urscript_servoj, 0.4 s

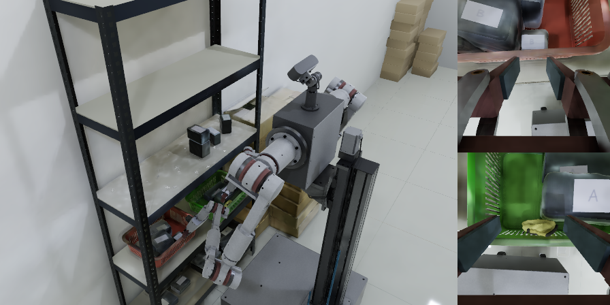R joints 112 -95 -121 -77 -4 78 29, 453 -82 -299, 39 2 -92, 6 -100 0, 77. L joints 74 68 -29 -96 1 69 -61, 442 254 -294, 50 -3 -87, -6 -100 0, 35. Camera -543 1270 1145, 48 -67 -56, -81 -59 0
servoj([1.9535, -1.6556, -2.1113, -1.3495, -0.0695, 1.3658, 0.4975]) # right
rq_move(3) # right
servoj([1.2905, 1.1847, -0.5011, -1.6787, 0.0204, 1.1993, -1.0622]) # left
rq_move(139) # left

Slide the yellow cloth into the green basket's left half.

servoj([1.9495, -1.6372, -2.0945, -1.2920, -0.0279, 1.3398, 0.4762]) # right
rq_move(1) # right
rq_move(142) # left
